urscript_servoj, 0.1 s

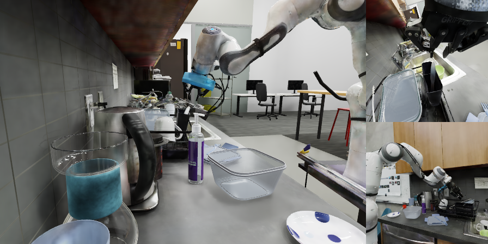R joints -17 11 -5 -108 -45 134 111, 609 -334 227, 15 -60 -79, -95 14 -29, 38. Camera 701 722 304, -4 -98 -19, -100 4 0
servoj([-0.2950, 0.1835, -0.0801, -1.8895, -0.7798, 2.3462, 1.9315])
rq_move(146)

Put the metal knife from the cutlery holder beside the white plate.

servoj([-0.2890, 0.2134, -0.0796, -1.8434, -0.7842, 2.3133, 1.9426])
rq_move(147)
